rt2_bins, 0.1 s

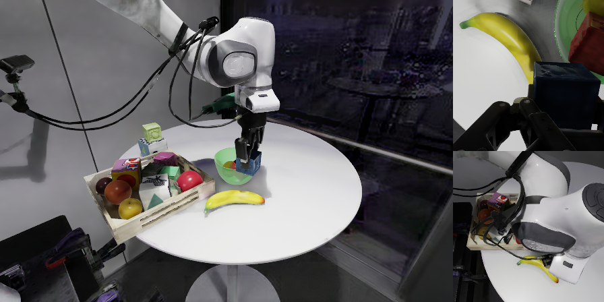R 619 -131 127, 0 1 -100, 96 29 0, 49. Camera 194 -491 457, 60 64 -47, 73 -69 -1

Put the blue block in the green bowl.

0 131 135 130 128 128 127 163
